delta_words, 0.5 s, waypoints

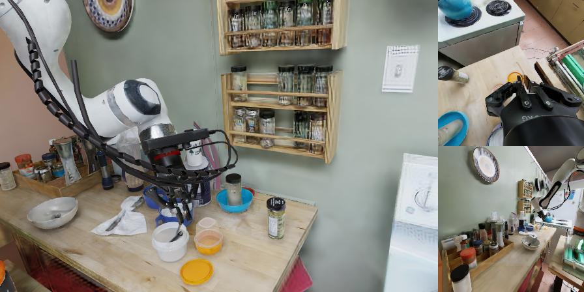R -106 385 578, 28 81 -52, -86 -3 -51, 13. Camera 528, -2 35 94, 100 7 0

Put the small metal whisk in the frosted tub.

R down 7 near 1 tipaway 2 tipright 1 open 17
